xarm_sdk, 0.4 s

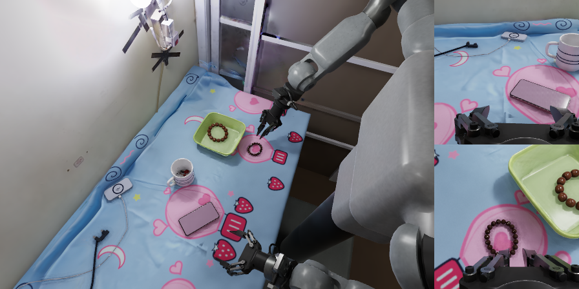R 325 -269 54, 26 37 -89, 81 -59 -1, 21. L 302 211 129, 82 -12 -57, -15 -99 0, 89. Camera 266 370 979, 19 -49 -85, -93 -37 1
right.set_servo_cartesian([325.0, -269.4, 54.1, -179.6, -26.9, 54.0])
right.set_gripper_position(196)
left.set_servo_cartesian([302.4, 210.6, 128.6, -179.6, -55.6, -8.8])
left.set_gripper_position(849)

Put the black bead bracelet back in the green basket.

right.set_servo_cartesian([329.4, -267.9, 45.3, -179.9, -26.8, 52.9])
right.set_gripper_position(187)
left.set_gripper_position(850)
